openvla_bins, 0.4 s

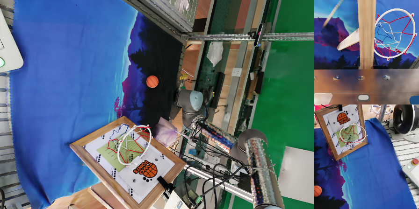R 10 257 577, -64 -54 54, 19 -80 -57, 17. Camera 579, 79 20 -58

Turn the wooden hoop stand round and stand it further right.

146 127 124 127 122 124 0
